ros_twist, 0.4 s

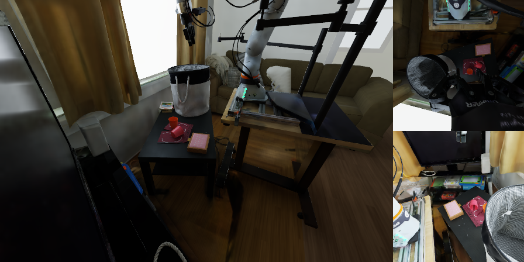R 398 83 667, -18 -15 -97, -4 99 -15, 55. Camera -36 1172 744, 29 -78 -55, -94 -35 0

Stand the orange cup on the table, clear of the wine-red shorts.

twist: {linear: {x: 0.095, y: 0.059, z: -0.258}, angular: {x: 0.03, y: -0.08, z: -0.01}}
gripper: {position: 0.045}
